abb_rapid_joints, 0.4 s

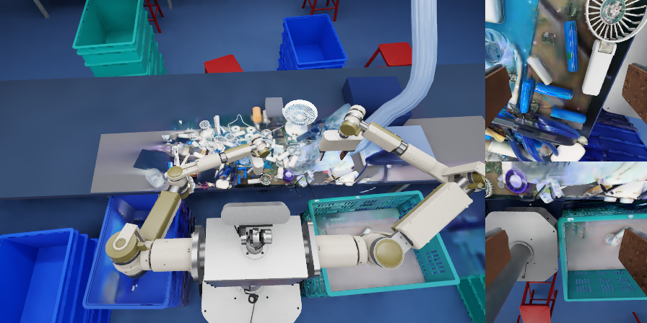R joints 17 36 -109 -74 -100 -124, 424 -363 334, -2 1 -100, 1 -100 -1, 84. L joints 16 104 -53 -75 84 7, 498 -35 82, 0 0 -100, -96 -26 0, 84. Camera -131 25 1338, 47 0 -88, -2 -100 -1
T_ROB_R: MoveAbsJ [17.1,36.3,-108.7,-74.5,-99.9,-123.9], vmax, fine, tool0;
T_ROB_R: g_MoveTo 84.0;
T_ROB_L: MoveAbsJ [15.6,104.2,-52.8,-75.3,83.9,7.2], vmax, fine, tool0;
T_ROB_L: g_MoveTo 84.0;

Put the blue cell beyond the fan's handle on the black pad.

T_ROB_L: MoveAbsJ [17.7,105.8,-51.4,-73.2,83.1,2.2], vmax, fine, tool0;
